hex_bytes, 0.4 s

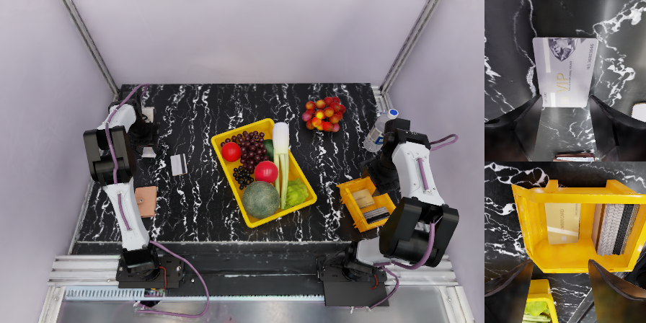R 392 837 401, 23 97 6, 31 -2 -95, 61. L -367 948 604, 1 98 17, 100 -1 0, 53. Camera 963, -1 86 50, 100 1 0

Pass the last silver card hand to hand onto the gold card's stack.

8008008008008008004B48057FD80B80280C800794
